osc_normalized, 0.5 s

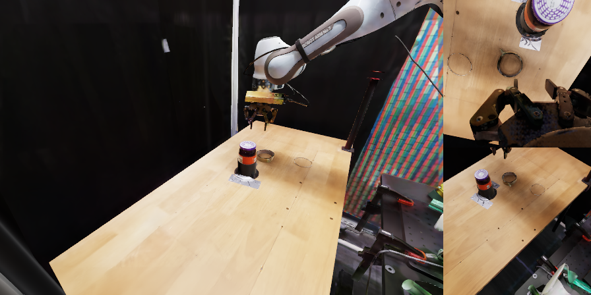R 701 -22 154, 3 -3 -100, 91 42 2, 57. Camera 356 660 477, 55 -67 -50, -78 -63 -1

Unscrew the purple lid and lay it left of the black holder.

[-0.090, 0.384, 0.070, 0.003, 0.000, -0.283, -0.79]
